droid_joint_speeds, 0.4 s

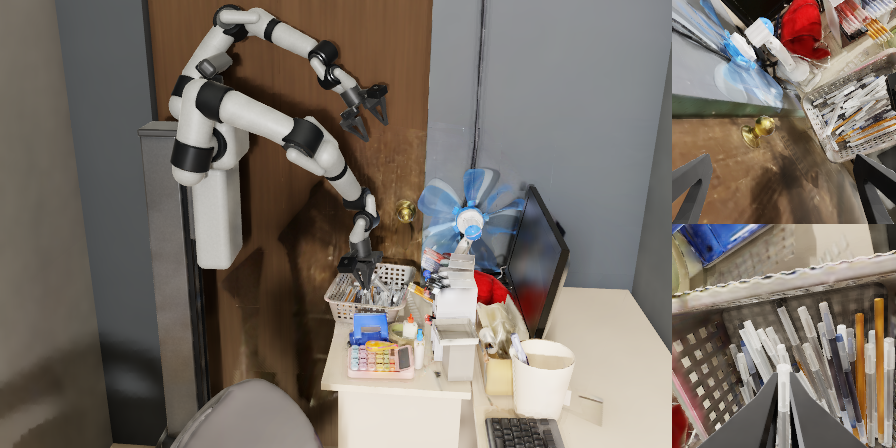R joints -76 4 -108 -73 -100 -49 -6, 391 -29 99, 15 -10 -98, -92 34 -18, 7. L joints -151 34 -126 -100 120 37 -6, 399 144 492, 56 -1 -83, -52 -78 -34, 89. Camera 497 -1751 909, -10 93 -34, 99 11 0

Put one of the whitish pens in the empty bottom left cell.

[0.05, 0.08, 0.26, 0.08, 0.74, -0.16, -0.51, 0.95, 0.00, 0.00, 0.00, 0.00, 0.00, 0.00, 0.00, 0.01]
